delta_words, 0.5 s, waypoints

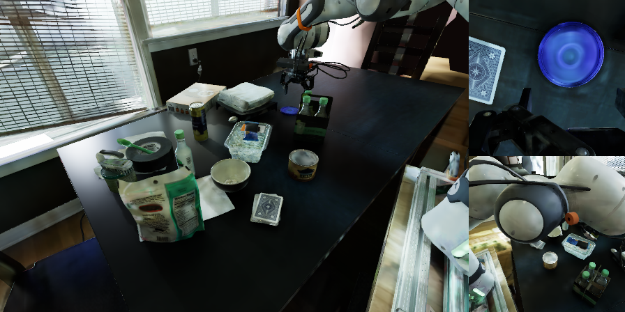R 267 412 1023, -1 100 -2, -82 0 57, 87. Camera 480, -2 59 81, 100 4 0

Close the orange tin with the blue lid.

R left 3 down 8 away 5 tipaway 1 cw 1 tipright 1 open 1
